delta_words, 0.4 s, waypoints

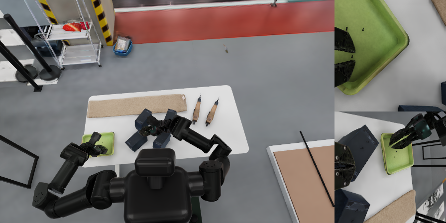R -199 1265 563, -79 60 9, 11 0 99, 0. L -465 1383 493, 25 89 38, 83 0 -56, 16. Camera 1408, -1 87 50, 100 2 0

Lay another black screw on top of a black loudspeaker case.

R right 0 tipaway 0 L right 1 down 10 near 1 tipaway 0 open 1
